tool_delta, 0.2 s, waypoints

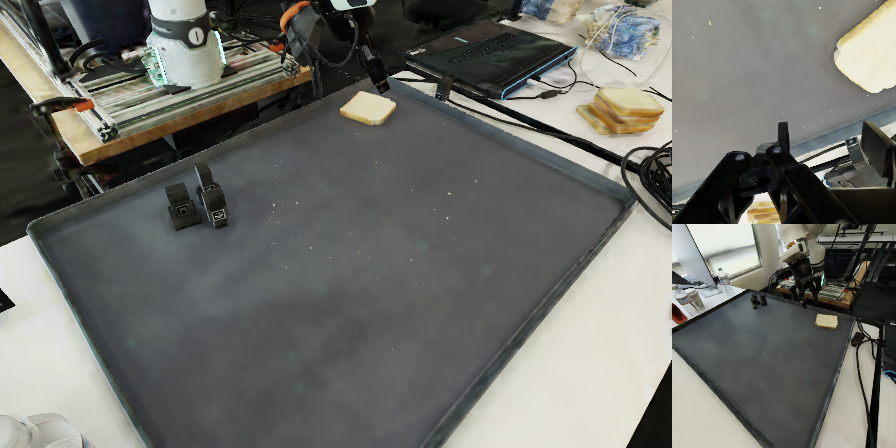R 89 348 717, 45 87 19, -22 -9 97, 56. Camera 466, 2 72 70, 100 -3 0

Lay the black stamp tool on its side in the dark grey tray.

R470509529494498484499
